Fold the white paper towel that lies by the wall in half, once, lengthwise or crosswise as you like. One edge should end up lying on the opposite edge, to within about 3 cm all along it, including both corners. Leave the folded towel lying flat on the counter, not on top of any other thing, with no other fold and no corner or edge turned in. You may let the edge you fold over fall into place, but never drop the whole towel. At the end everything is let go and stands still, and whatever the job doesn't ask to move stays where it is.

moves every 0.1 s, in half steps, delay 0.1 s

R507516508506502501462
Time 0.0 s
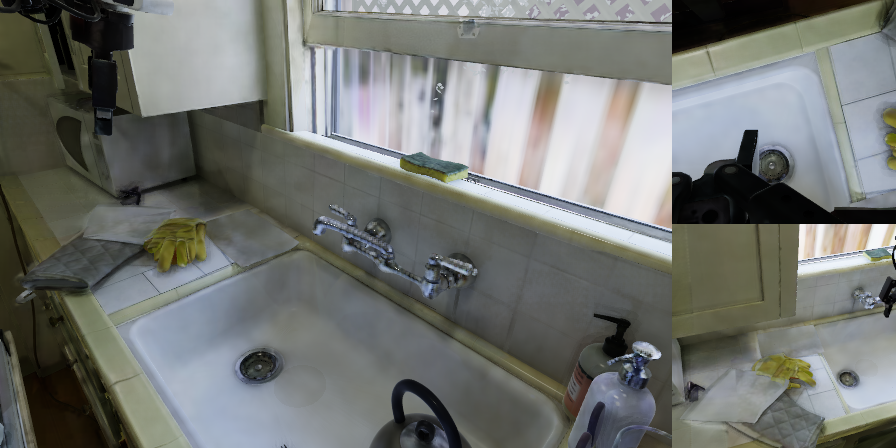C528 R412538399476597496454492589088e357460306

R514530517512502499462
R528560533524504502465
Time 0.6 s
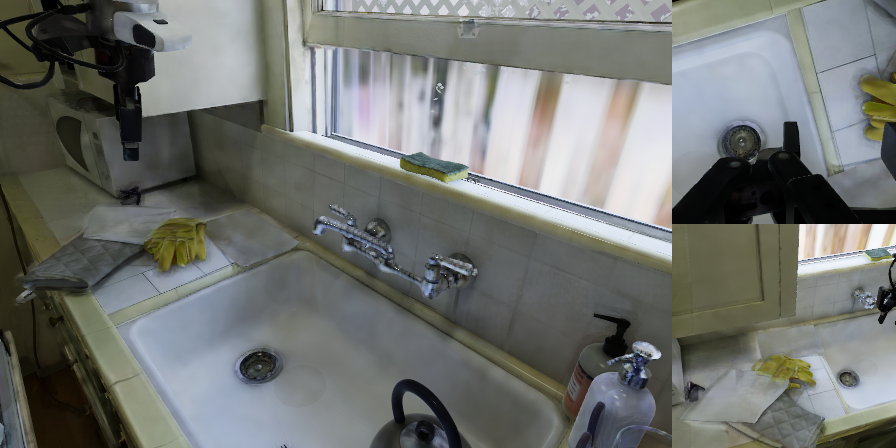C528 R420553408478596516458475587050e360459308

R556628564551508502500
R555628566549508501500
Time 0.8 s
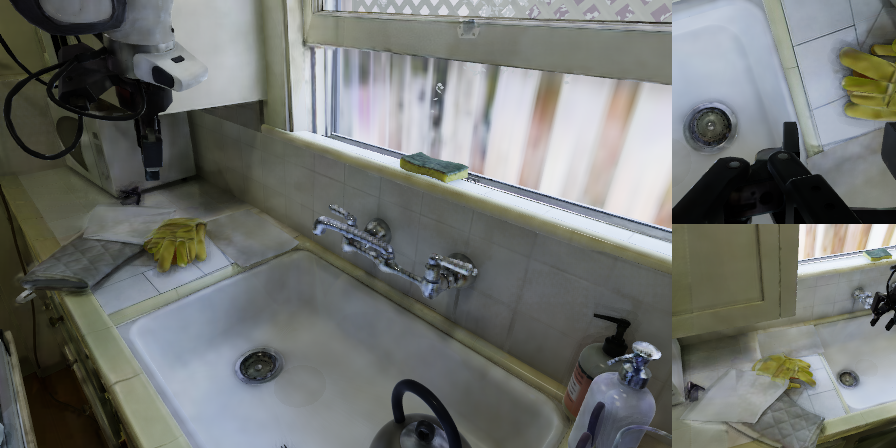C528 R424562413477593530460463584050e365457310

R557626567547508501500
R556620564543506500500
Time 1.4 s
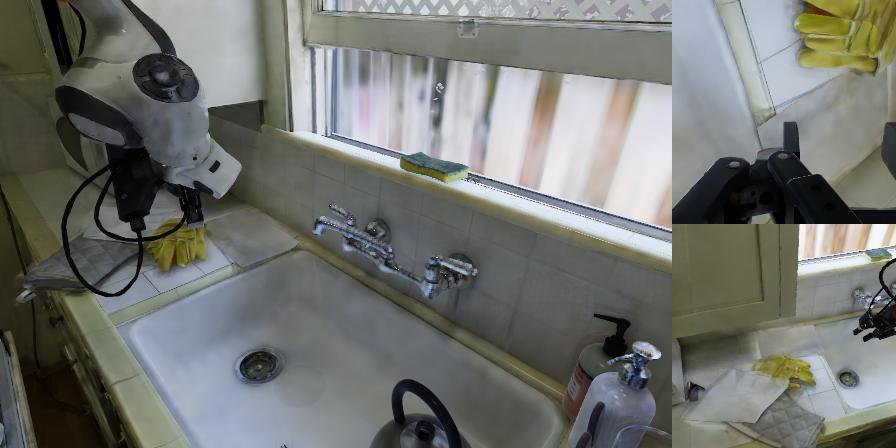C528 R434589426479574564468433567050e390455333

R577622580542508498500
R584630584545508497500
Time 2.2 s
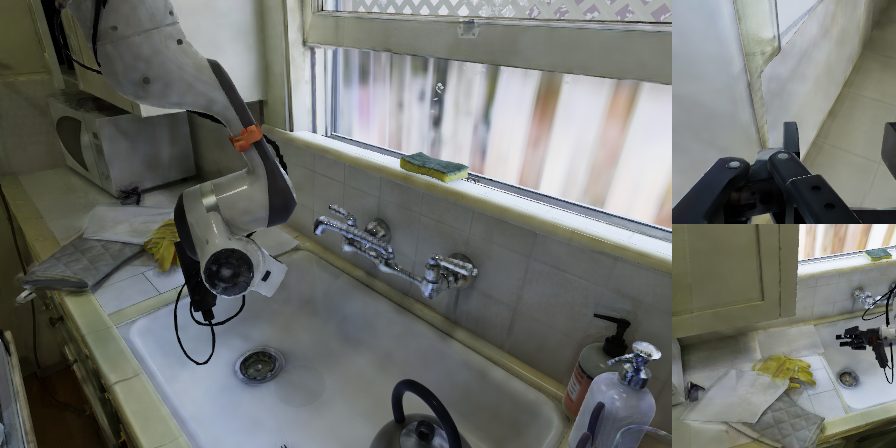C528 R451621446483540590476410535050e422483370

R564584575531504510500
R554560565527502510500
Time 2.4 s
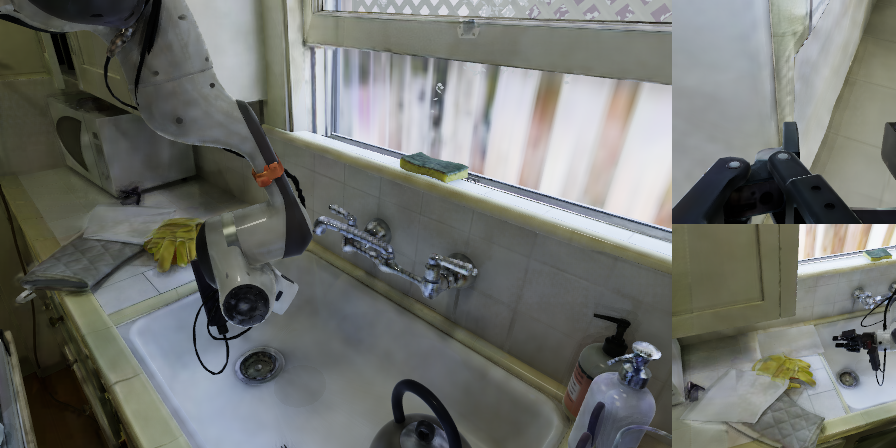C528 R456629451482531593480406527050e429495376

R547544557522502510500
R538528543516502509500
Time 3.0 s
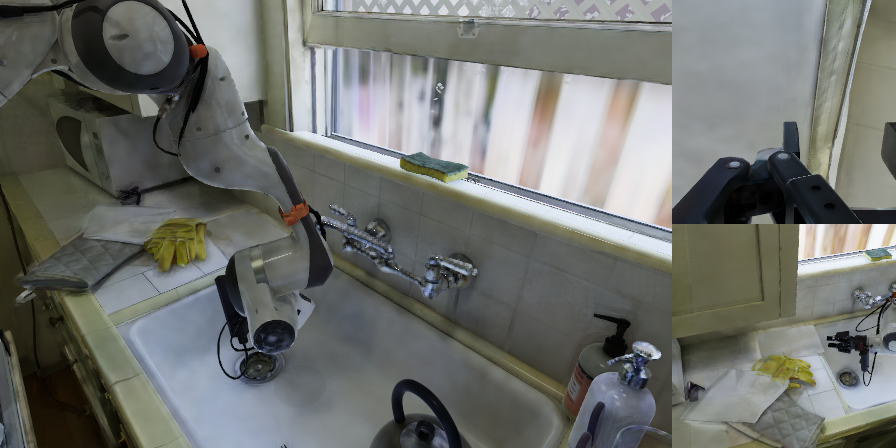C528 R460635457481524595483404520050e434507378

R511492508504504505500
R510490507504504505500
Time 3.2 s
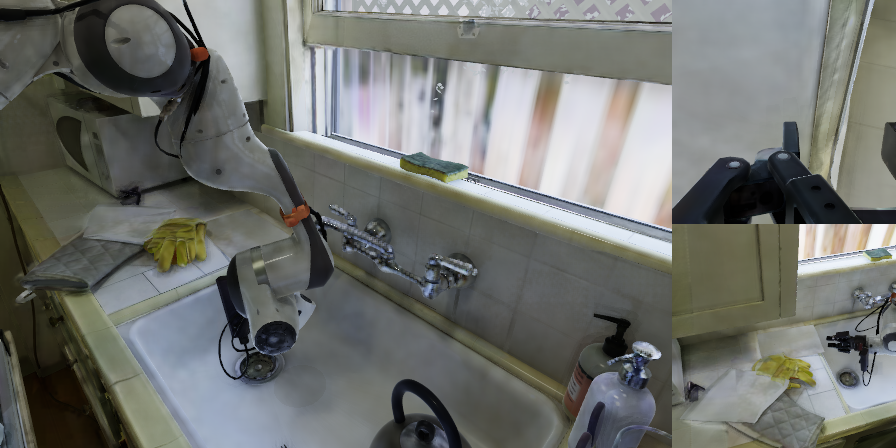C528 R460635457481523595483404520050e435507378

R511490506505504503500
R511492506
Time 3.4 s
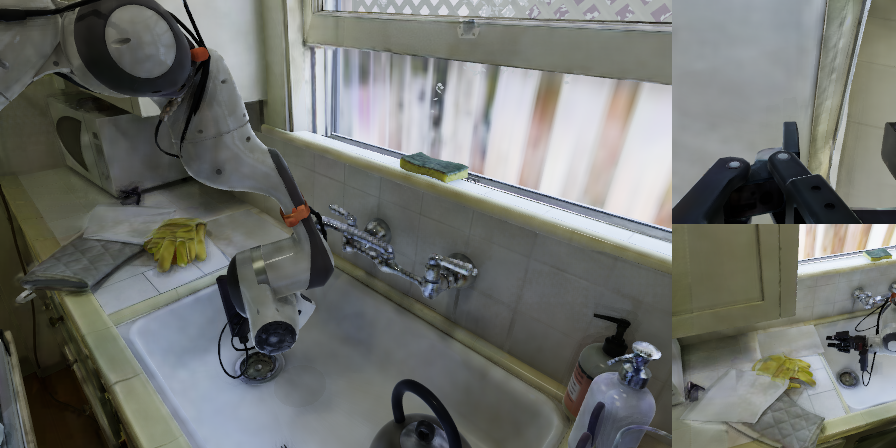C528 R460635458481522596484403520050e435507378

R507496504
hold
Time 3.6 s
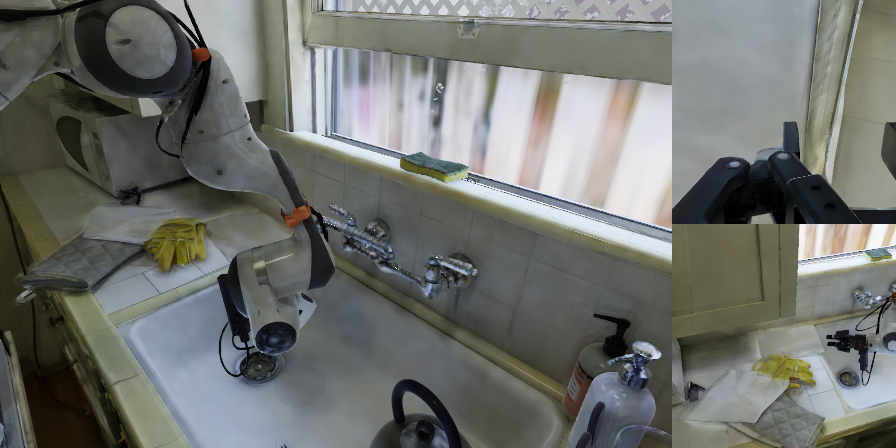C528 R461634458482521596484403518050e435507378

hold
hold
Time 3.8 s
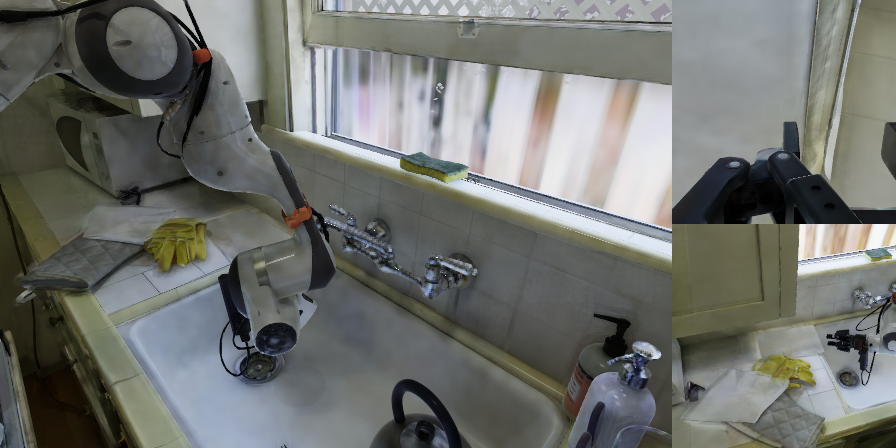C528 R461634458482521596485403518050e435507378

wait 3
R492498511
R483498523
R474498536
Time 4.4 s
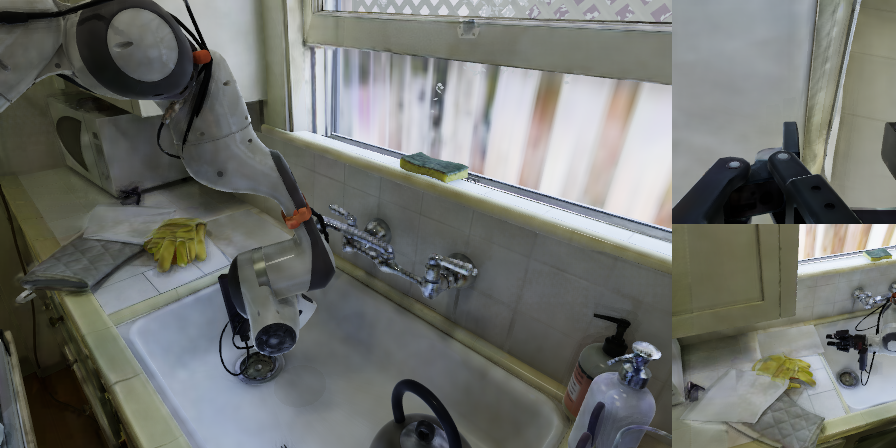C528 R461634459482520596485403518050e435508378

R466502543
R466504538
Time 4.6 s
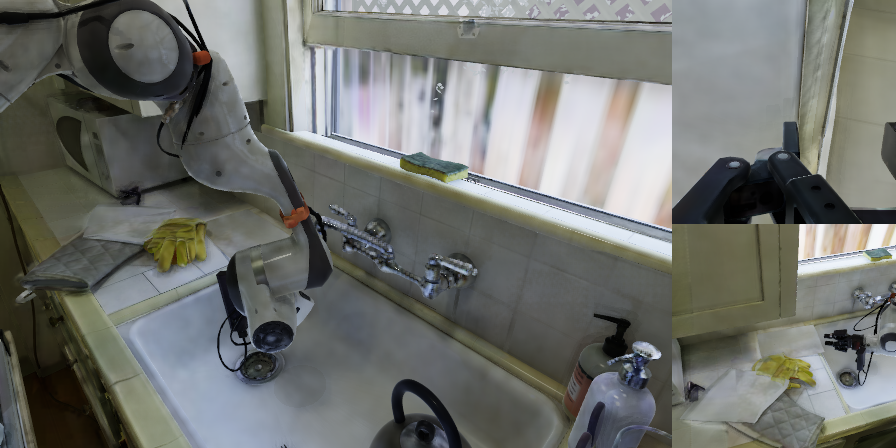C528 R458633463482518597486402516050e434508379

R469508533493498496500
R481510519493498496500
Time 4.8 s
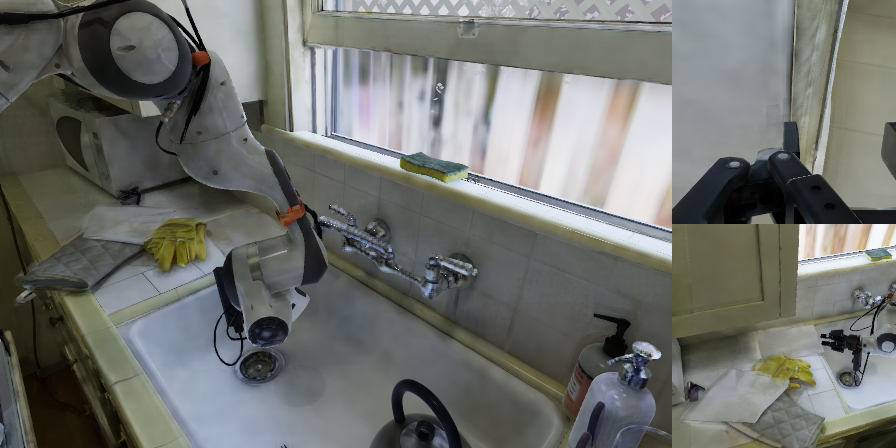C528 R456632465482518597487402516050e434508379

R491508509494498494500
R499508502494498494460
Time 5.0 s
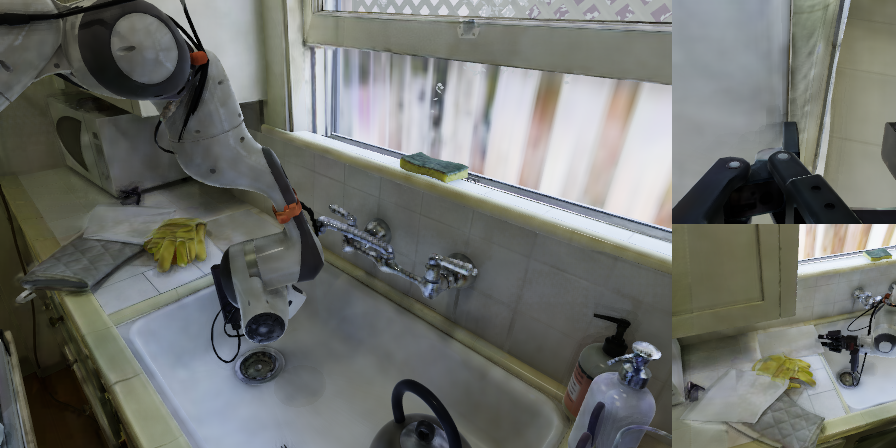C528 R455632467482518597486402516048e433508380

R500508500494500494460
R500508500494500494460
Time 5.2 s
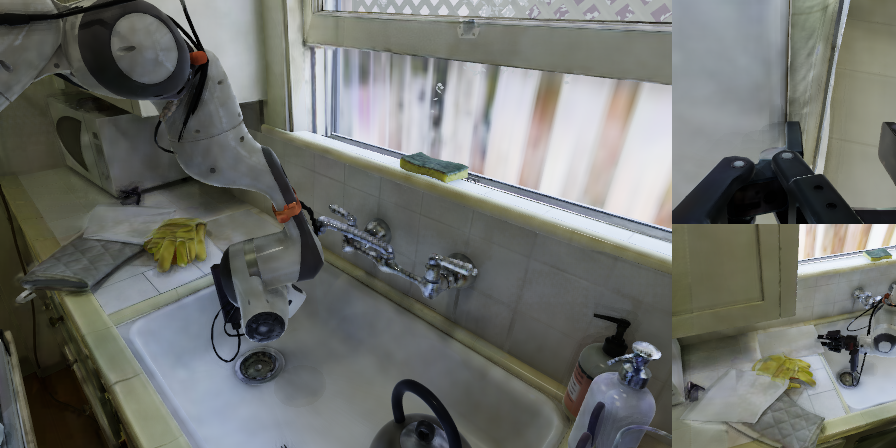C528 R455632467482518597486402516036e433508380

R498508499493500496464
R498506499496498495474
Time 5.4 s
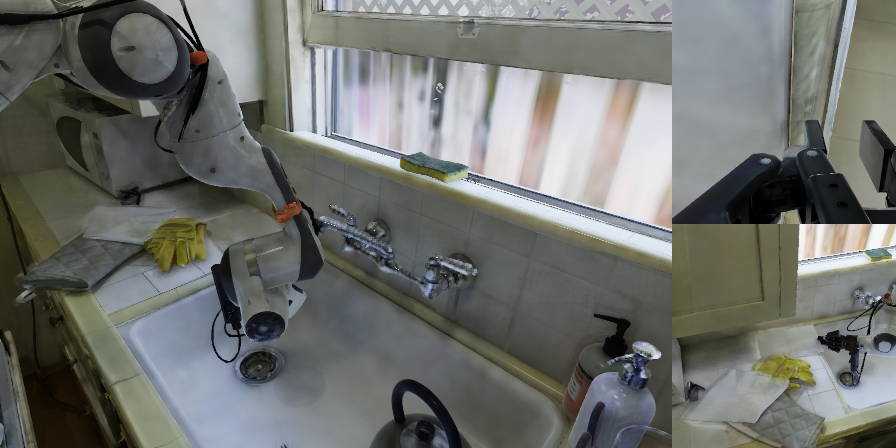C528 R456633466482520596486403517016e433508380

R496502500497498496484
R497500501497498496491
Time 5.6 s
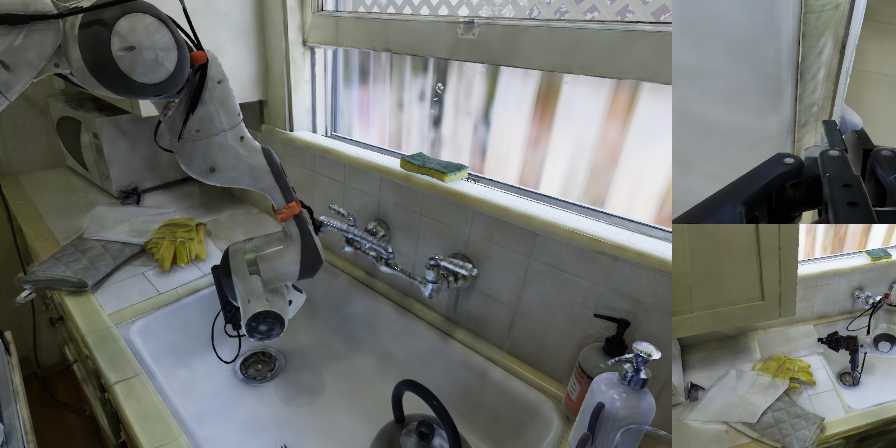C528 R455634467482521596485403518009e433508380

R498498499498500499491
R501496498498500499491
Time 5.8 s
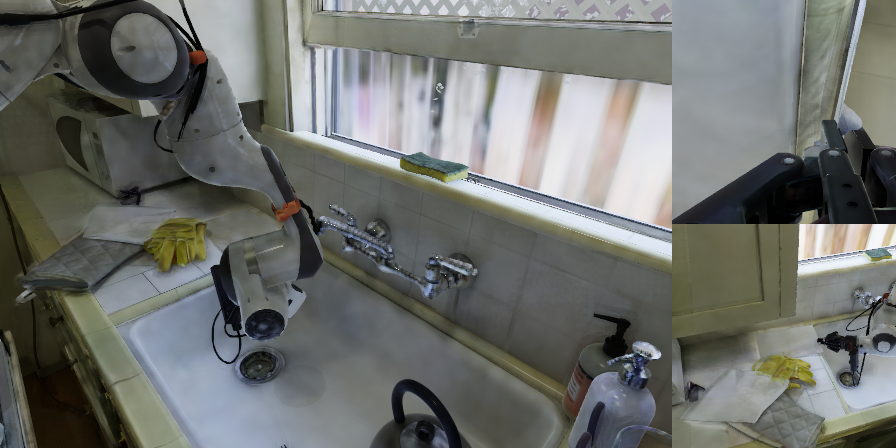C528 R455634467482521596484403518009e433508380

R502496496
R502496496
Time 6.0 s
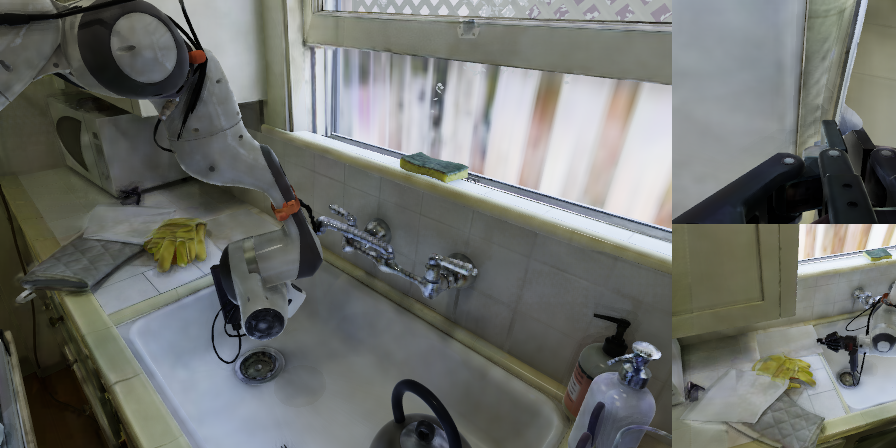C528 R455634467482521596484403519009e432507380

R500496496
R497498496
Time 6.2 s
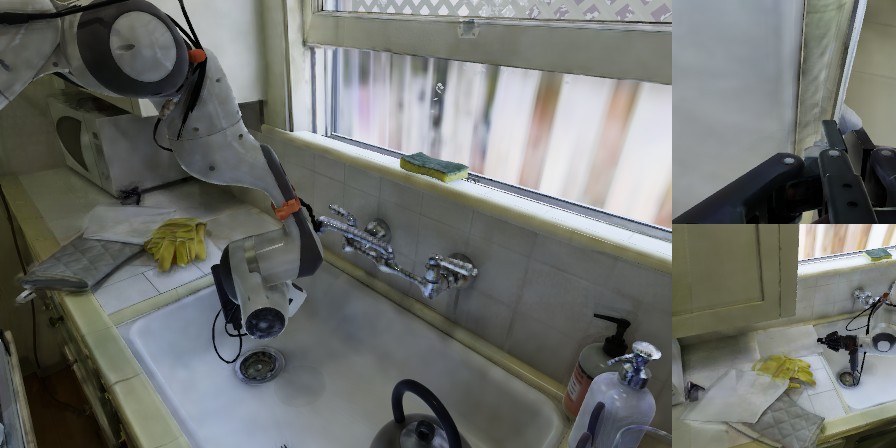C528 R456634467482522596484403519009e432507380

R498492495
R499486493
R498456495495500497491
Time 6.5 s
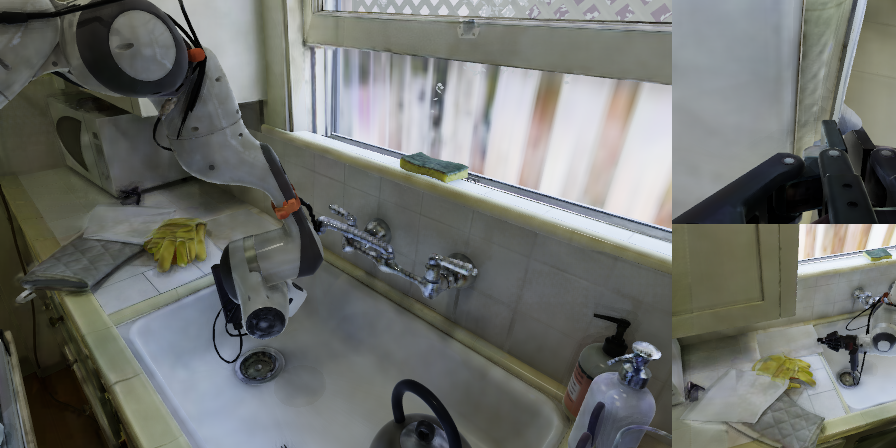C528 R456633467482522596484403519009e432507380

R497430496489500492491
R493402501477500483491
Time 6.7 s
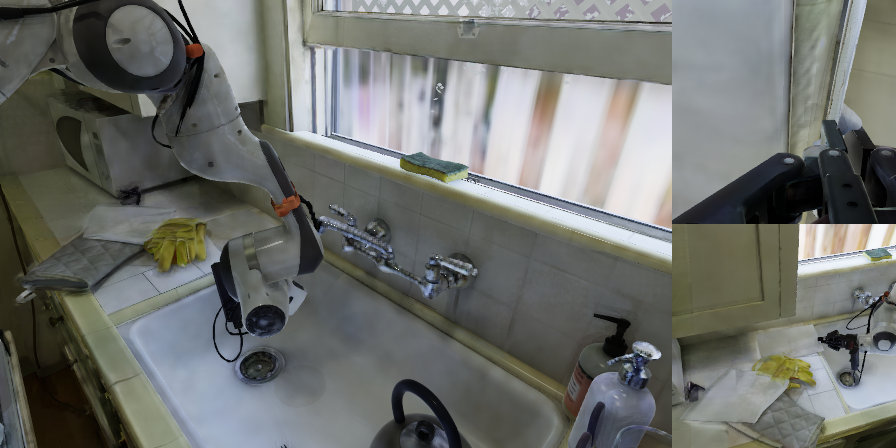C528 R457630467483525595481404522009e430502379

R486384506468500476491
R475378512463500471491
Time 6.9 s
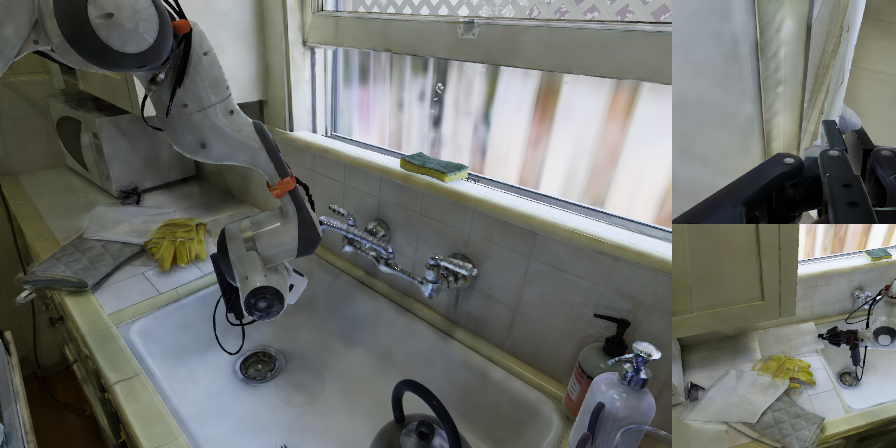C528 R457622468485534593473408530009e424493378

R468380517463500471491
R471416507474502481491
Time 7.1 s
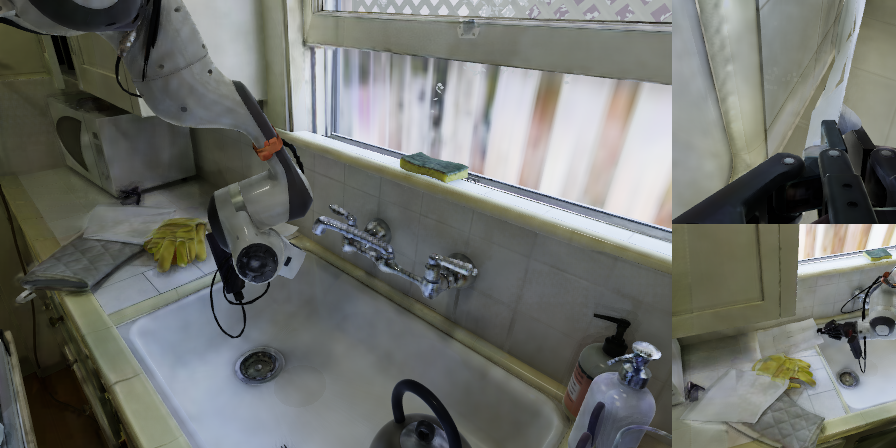C528 R455616470487542590467413536009e418486376

R481452497486502492491
R493488487
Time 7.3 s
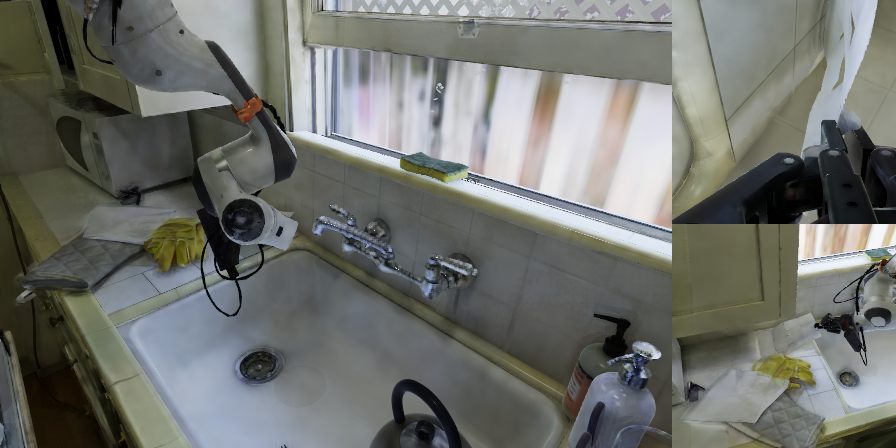C528 R452609472489547587463416541009e413480374

R505510482
R508514486
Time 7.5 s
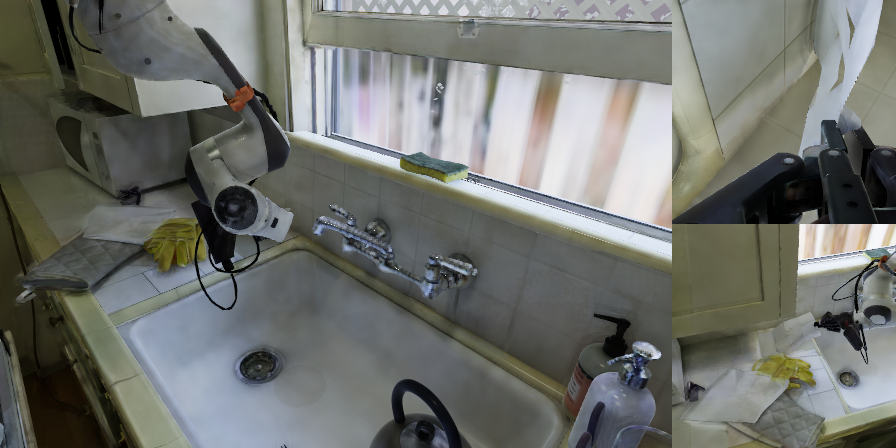C528 R452609470489548587464417542009e412478373

R507510495
R504504502
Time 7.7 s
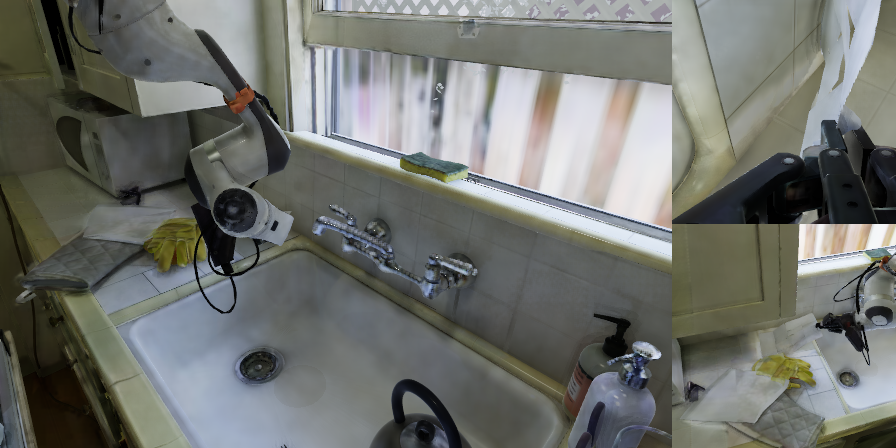C528 R453609469490549587464417543009e412478373

R503502506
R503502506
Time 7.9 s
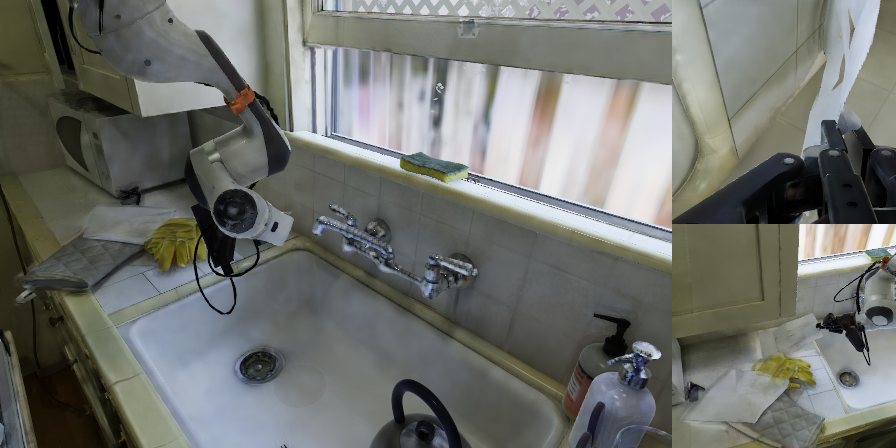C528 R453610469490549587464417543009e412478373

R503500506
R503500506
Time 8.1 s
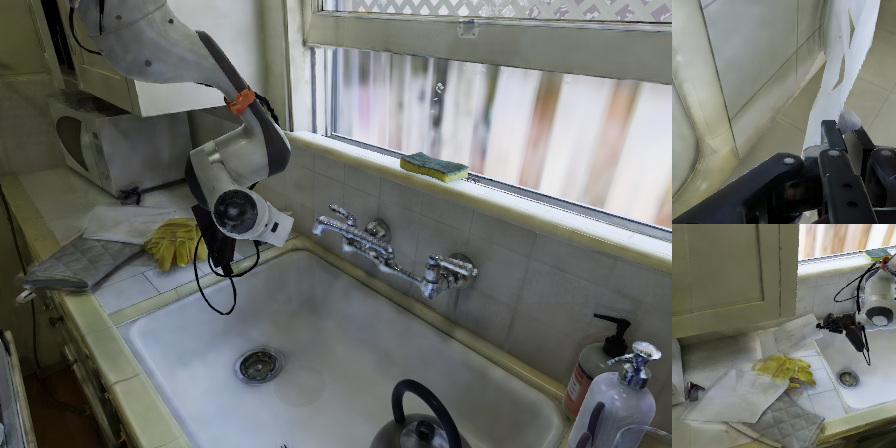C528 R453610469490548587465417542009e412478373

R501500507
R501500507
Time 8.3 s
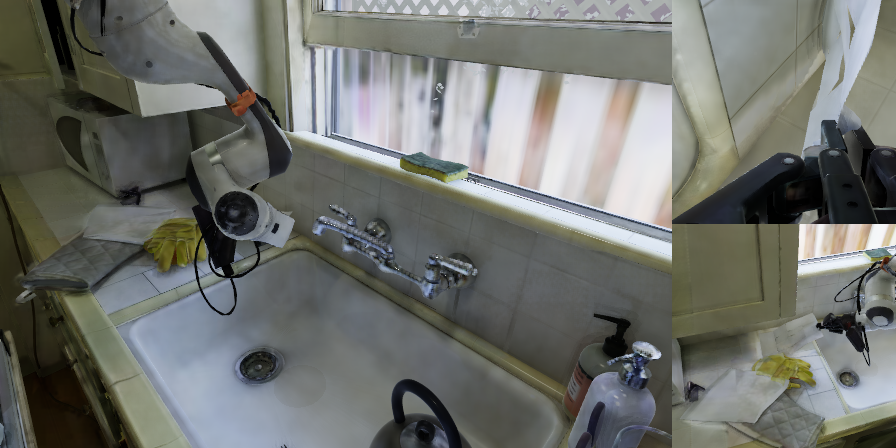C528 R453610469490548587465416542009e413479373

R499500506
hold
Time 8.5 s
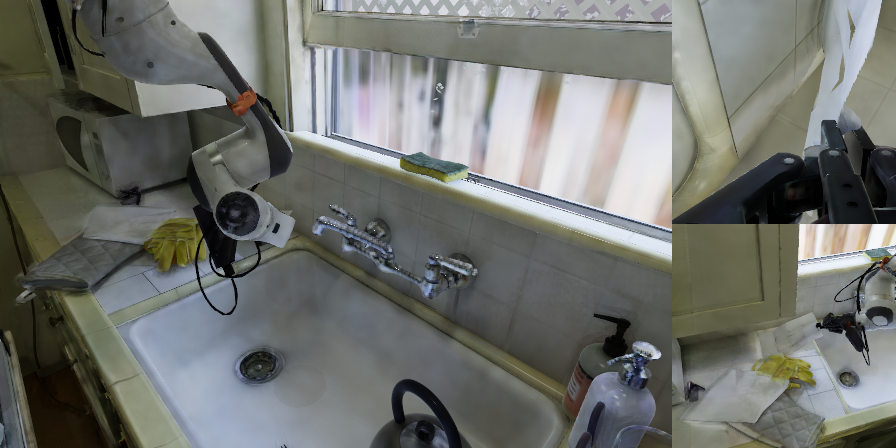C528 R453610470490548587465416542009e413479373

hold
hold
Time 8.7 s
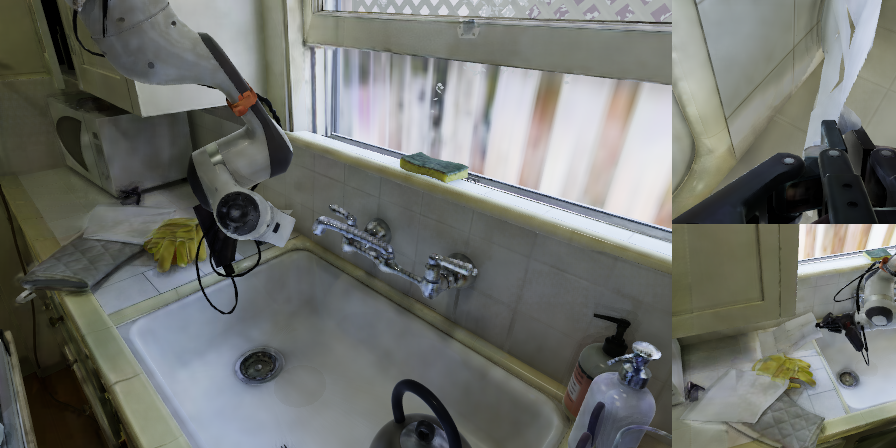C528 R453610470489548587465416542009e413479373

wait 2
R504516493504500502491
R508530486510500507491
R514556478516498513491
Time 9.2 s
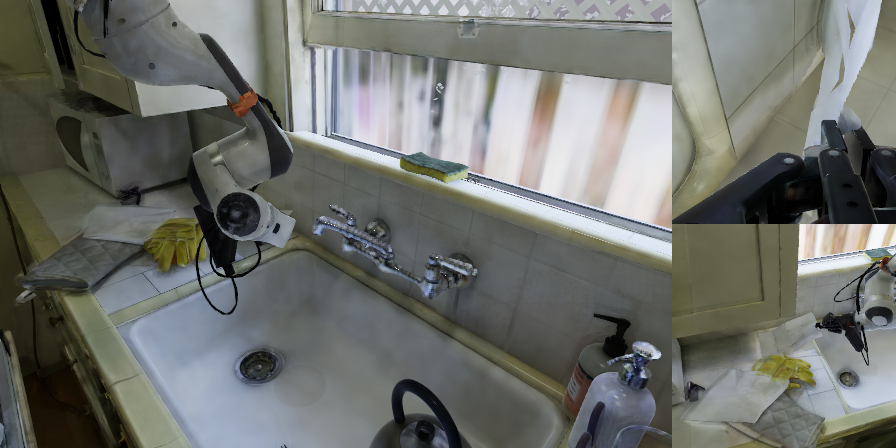C528 R453610470489546588466415541009e414480374

R521576470521498516491
R524590468525498518491
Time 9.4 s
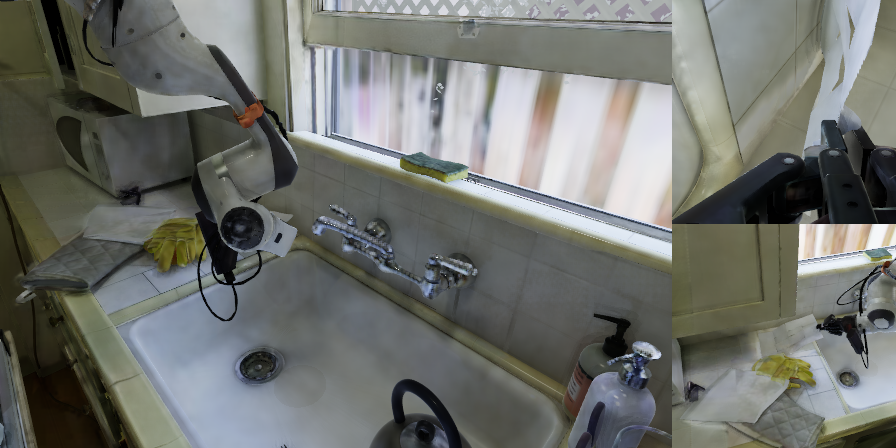C528 R454614468487541590471412537009e418484375

R525596470525498518491
R521592477524496515491
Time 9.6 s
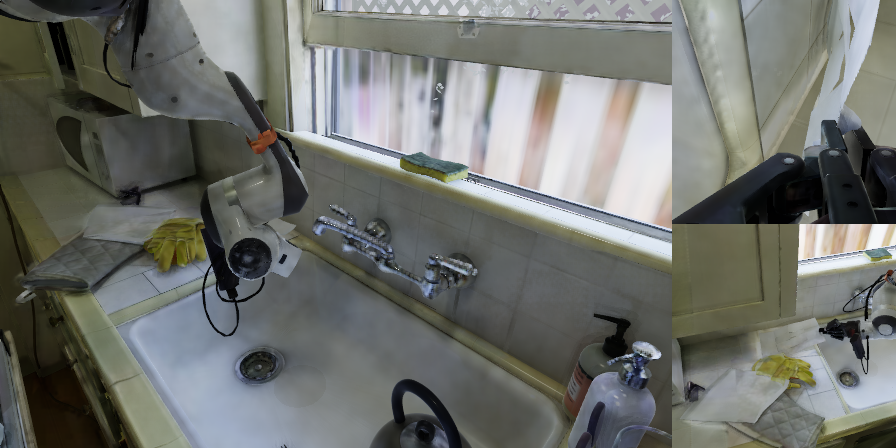C528 R457623464486533593478407530009e425492377

R517584486522496514491
R510566494519494510491
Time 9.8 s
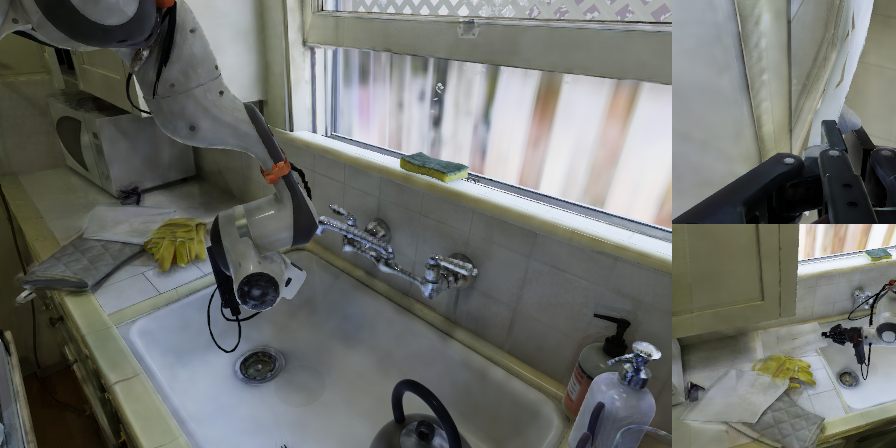C528 R458628462485529595482405526009e429497377

R504552500517494507491
R501534503510494503491
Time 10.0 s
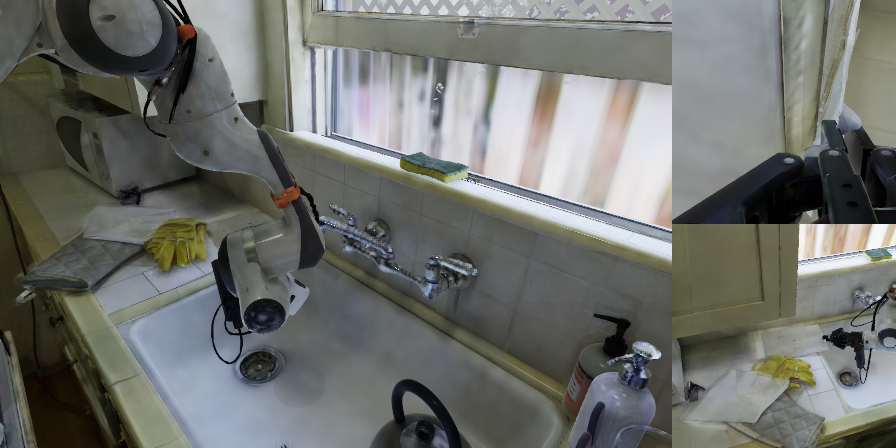C528 R459632462484524596485404522009e433504378

R497520505507494499491
R497508505504494497491
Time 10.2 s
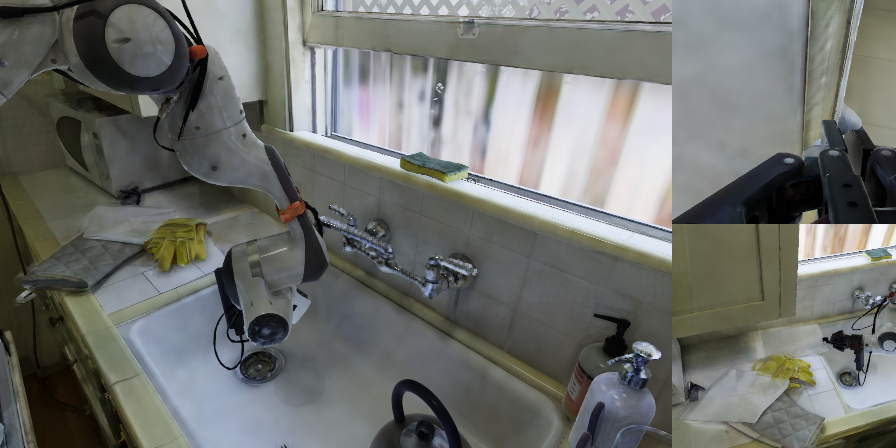C528 R459635462483522596486403520009e434507379

R495500504502496496491
R495496502502496496491
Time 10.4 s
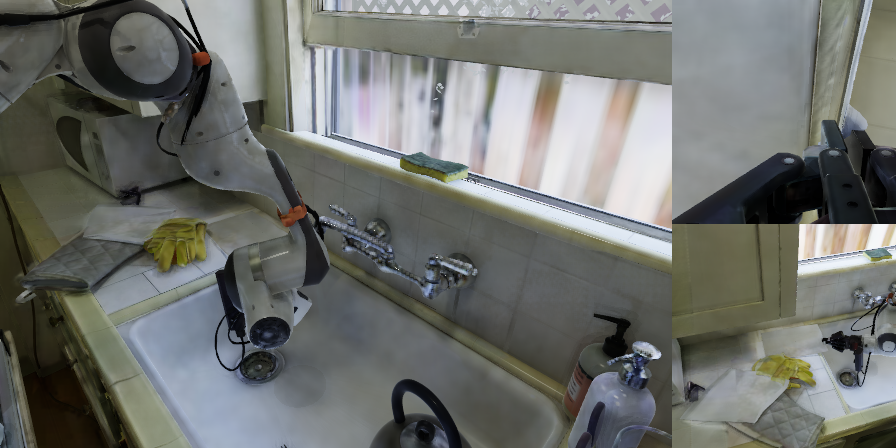C528 R459635462483522596486403520009e434508379

R494496499
R495498497
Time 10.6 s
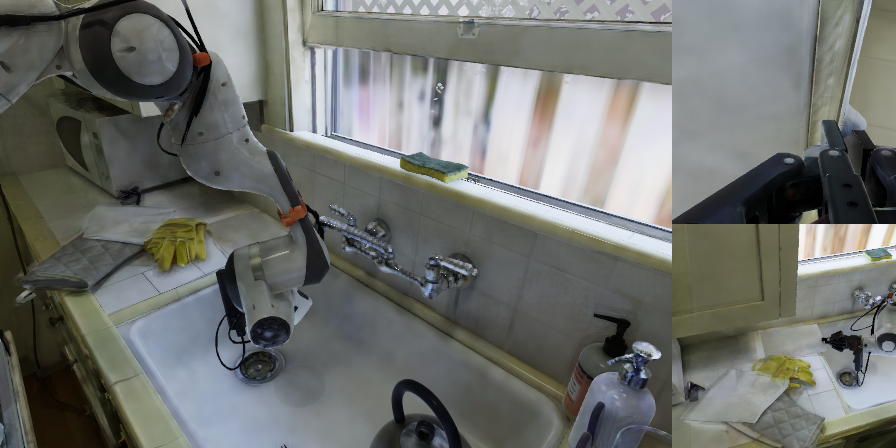C528 R459635463483522596486403519009e434508379

R495498497
R497498496
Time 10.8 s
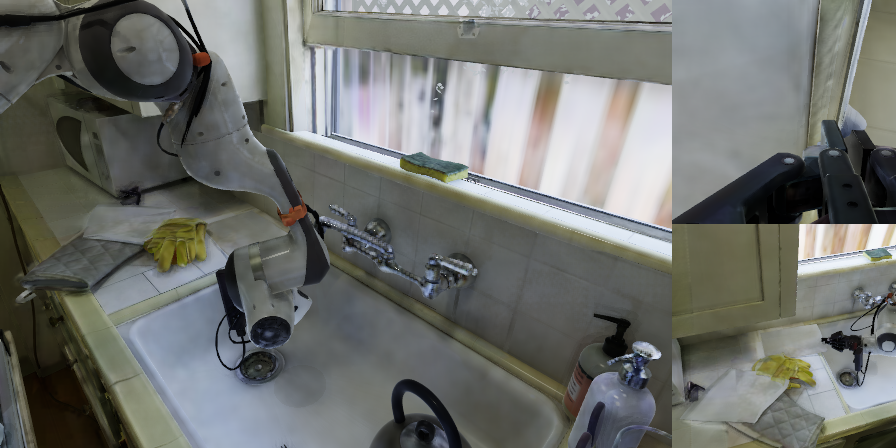C528 R459635463482521596485403519009e434508379

hold
hold
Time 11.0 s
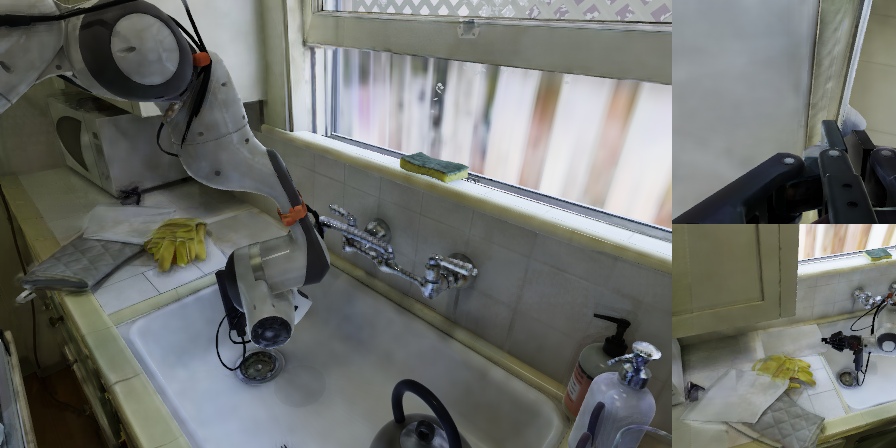C528 R459635463482521596485403519009e435508379

hold
hold
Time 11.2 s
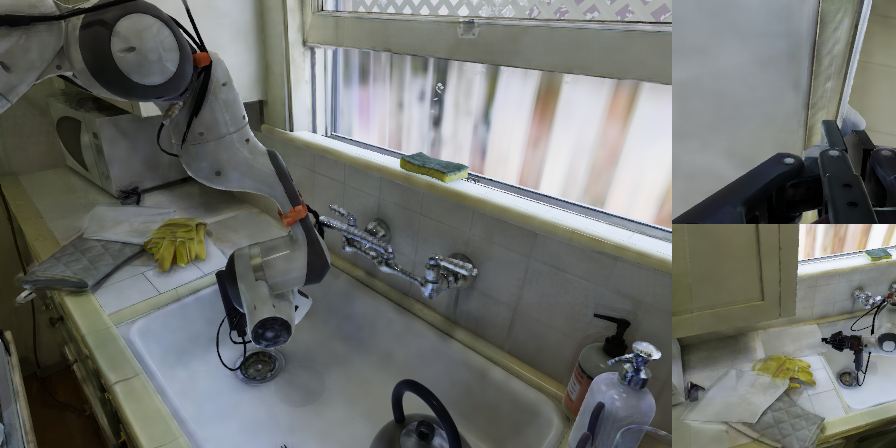C528 R459635462482521596484403519009e435508379

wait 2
R498502499512500511491
R498502499524500519491
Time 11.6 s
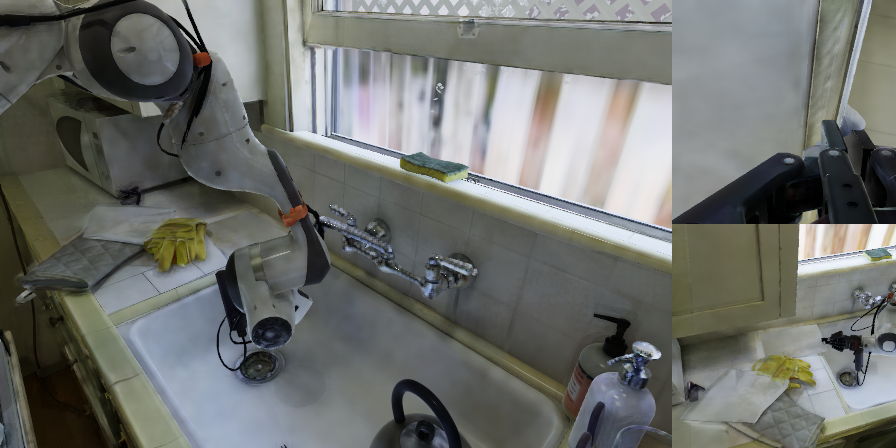C528 R459634463482520596485403517009e435509378

R500508500534500530491
R503516504537500536491
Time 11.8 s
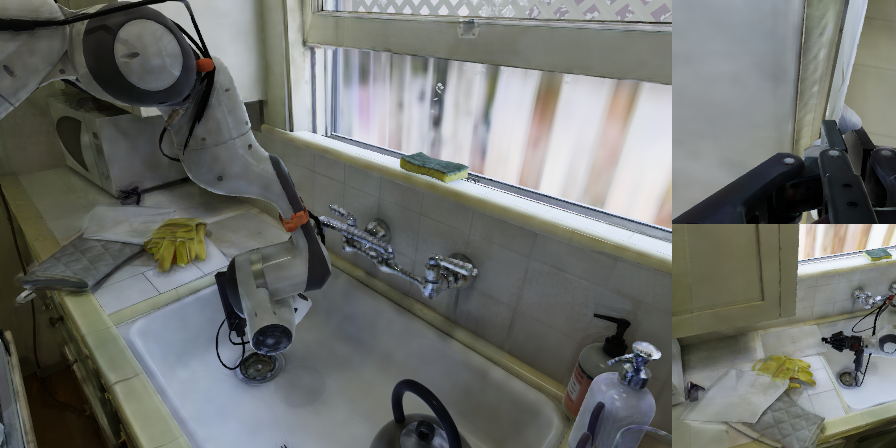C528 R458633462480511597490401509009e437512378

R502500508528500529491
R500480516516500520491
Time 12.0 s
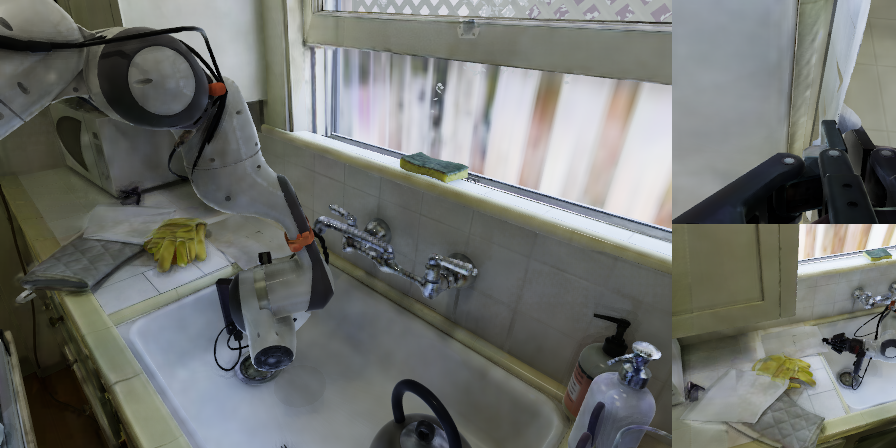C528 R458634461480501598497400500009e441517376

R500452521496500503491
R498428524481498490491
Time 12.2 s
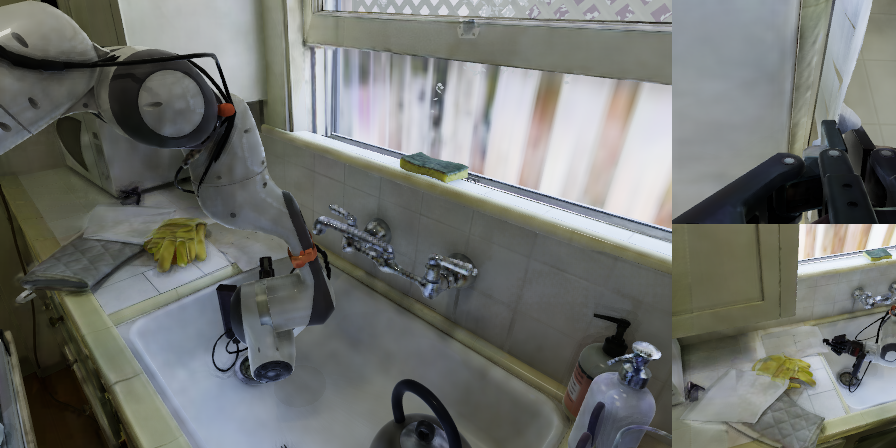C528 R458633462481497598499400497009e442519375

R496412520467500478491
R488404514456500472491
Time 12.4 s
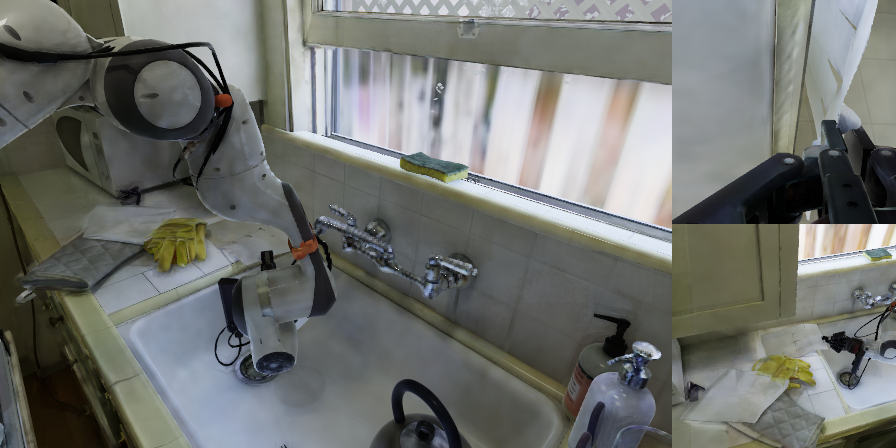C528 R459627465480505598493400504009e439510375

R481404506452500467491
R478410499450502466491
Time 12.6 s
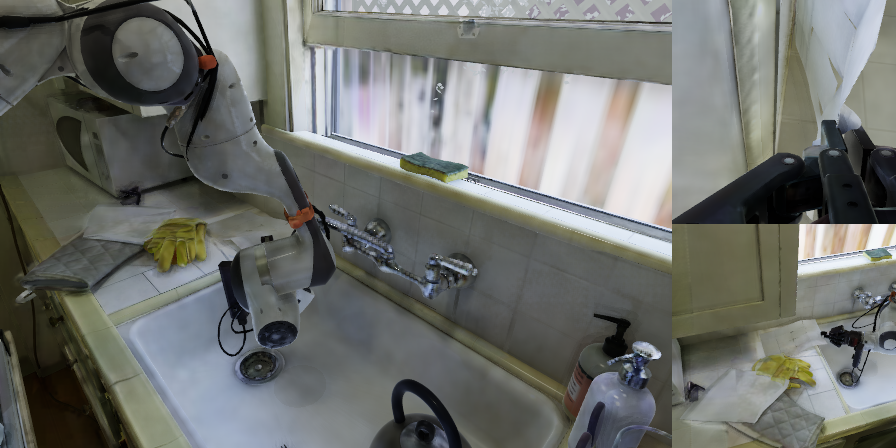C528 R459620467480517596484402514009e433499375

R477424492452504467491
R478436490455506469491
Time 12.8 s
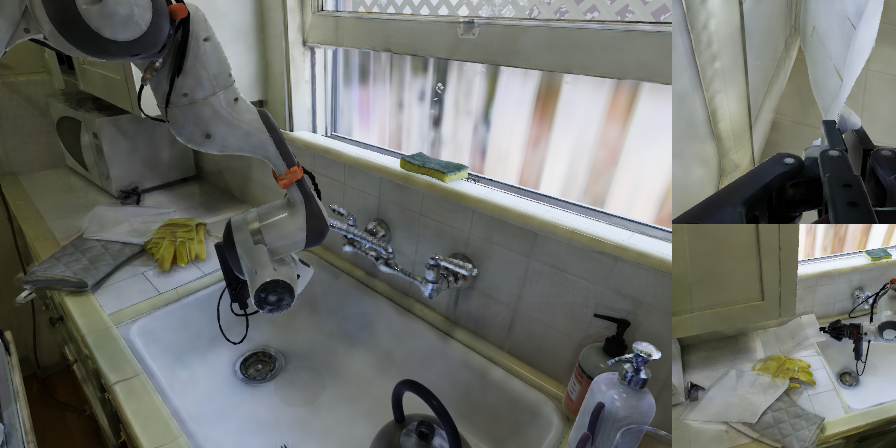C528 R458615467481530593475407525009e426490374

R481452492461508472491
R485464494465508477491
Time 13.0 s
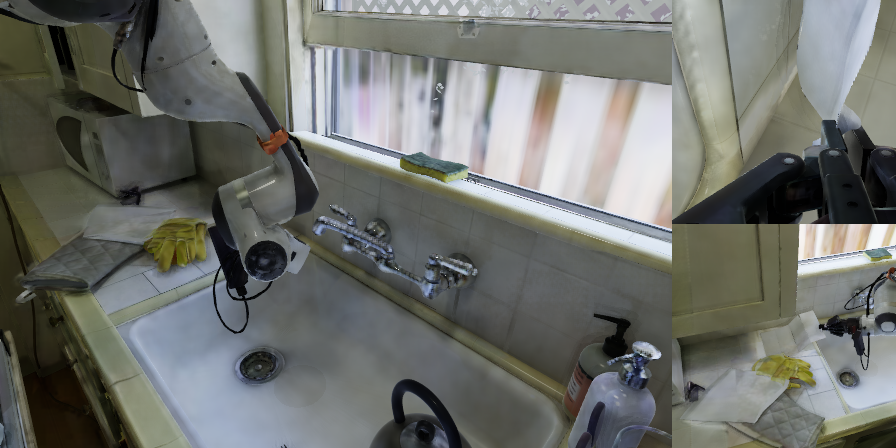C528 R457612468483538591469410532009e421485373

R490478493476508485491
R494488490486508492491
